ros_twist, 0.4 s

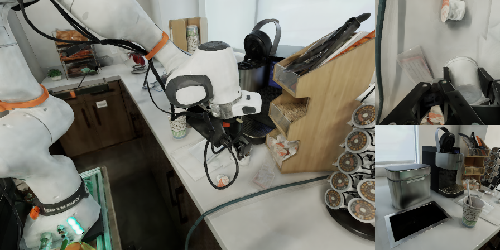R 513 -146 90, 24 2 -97, -4 100 1, 41. Camera 189 -540 487, 34 80 -49, 90 -44 -9

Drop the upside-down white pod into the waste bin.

twist: {linear: {x: 0.068, y: 0.131, z: 0.088}, angular: {x: 0.00, y: 0.05, z: -0.17}}
gripper: {position: 0.002}
